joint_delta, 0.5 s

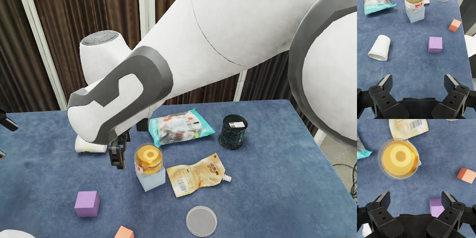R joints 23 9 19 -128 -7 137 94, 404 109 168, 2 -2 -100, -100 4 -2, 85. L joints 47 -7 -15 -139 -31 114 90, 398 384 222, 4 -50 -86, -100 -8 0, 85. Camera -57 -3 722, 73 -5 -68, -4 -100 3

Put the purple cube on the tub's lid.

R547559514522484531557485 L500502500501500500500501
